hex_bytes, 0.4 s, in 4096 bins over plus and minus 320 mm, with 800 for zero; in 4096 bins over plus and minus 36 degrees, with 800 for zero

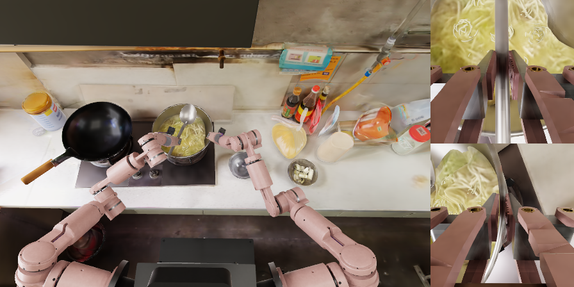R -17 1096 611, -28 80 52, 84 47 -27, 7. L -177 1075 590, 17 86 47, 94 0 -34, 12. Camera 1258, 0 88 47, 100 0 0

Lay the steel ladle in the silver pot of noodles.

800800800800800800FFF7ED802824800800800FFF
